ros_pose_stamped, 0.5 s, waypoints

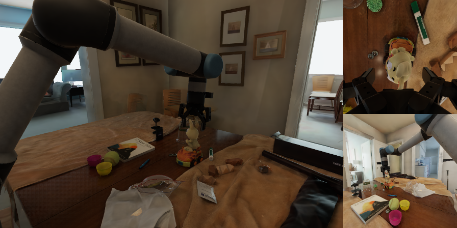R 686 54 152, -14 -2 -99, 25 -97 -1, 82. Camera 116 -452 419, 64 72 -26, 75 -66 -1
pose: {position: {x: 0.6862, y: 0.0541, z: 0.1522}, orientation: {x: 0.990, y: 0.125, z: -0.070, w: 0.002}}
gripper: {position: 0.0816}

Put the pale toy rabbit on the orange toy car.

pose: {position: {x: 0.6862, y: 0.0547, z: 0.2233}, orientation: {x: 0.990, y: 0.124, z: -0.068, w: 0.005}}
gripper: {position: 0.0846}
